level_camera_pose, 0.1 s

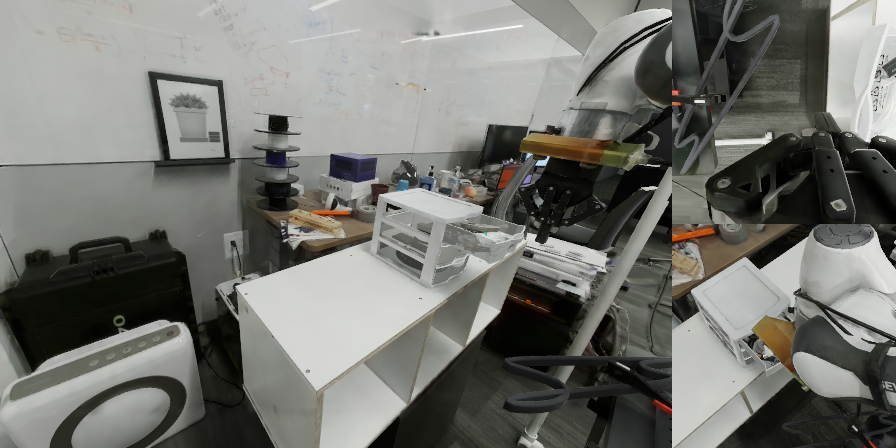R 407 186 465, -6 100 -5, -61 1 80, 0. Camera 363, 3 38 92, 100 -8 0
R602547366494600495439501580000

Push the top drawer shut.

R602551367500600500436500577000
